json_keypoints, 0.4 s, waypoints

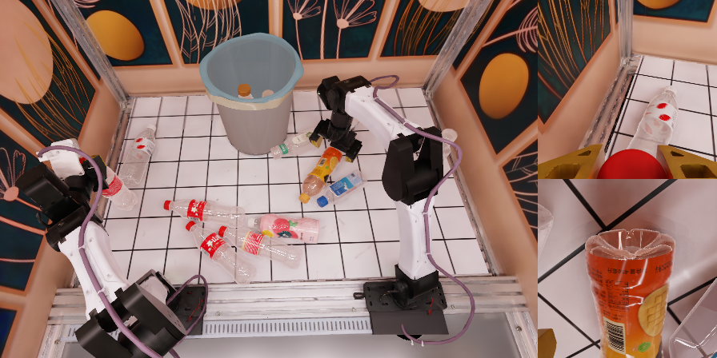R 407 -160 92, -1 0 -100, -57 -82 1, 87. L 295 471 248, 91 24 -34, 26 -97 0, 27. Camera -107 26 855, 49 1 -87, -2 -100 -2
{"right": {"points": [408.5, -159.9, 211.8, 437.4, -115.7, 91.5, 376.6, -203.9, 92.2]}, "left": {"points": [186.1, 442.1, 289.8, 301.0, 448.2, 248.4, 288.9, 494.0, 248.6]}}

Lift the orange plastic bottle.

{"right": {"points": [410.4, -157.9, 189.0, 443.1, -112.8, 70.1, 382.6, -200.4, 67.9]}, "left": {"points": [186.3, 443.4, 285.4, 300.2, 454.5, 244.7, 290.7, 490.4, 244.7]}}
